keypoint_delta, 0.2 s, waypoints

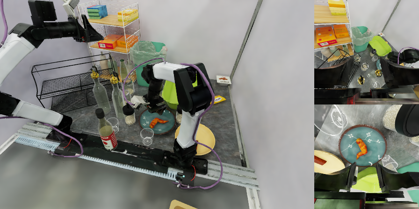R -7 578 586, -18 98 -7, -61 -6 79, 67. L -275 252 729, 70 15 70, 71 -19 -68, 84. Camera 682, 0 68 73, 100 0 0

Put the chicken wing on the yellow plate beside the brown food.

R492516498522493495514507476
